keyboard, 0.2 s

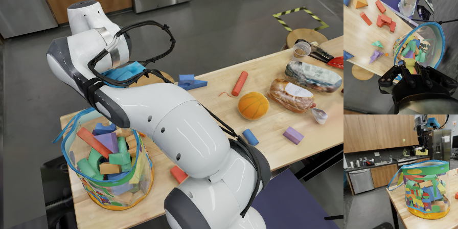R -192 679 429, 4 97 -24, -60 -17 -78, 31. Camera 1031, 0 85 52, 100 0 0

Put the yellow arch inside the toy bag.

> a26 f13 s44 k1 e1 x31
